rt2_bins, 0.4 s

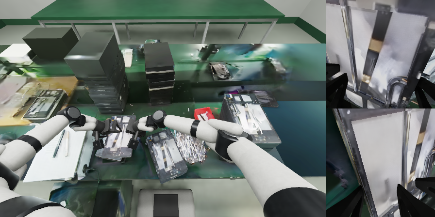R 420 199 96, 7 57 -82, 10 81 58, 43. L 415 292 102, 10 -39 -91, -11 91 -40, 87. Camera 115 15 751, 58 0 -81, 0 -100 -1

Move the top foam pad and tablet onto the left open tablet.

0 132 146 115 127 127 123 136 134 146 114 129 128 123 10
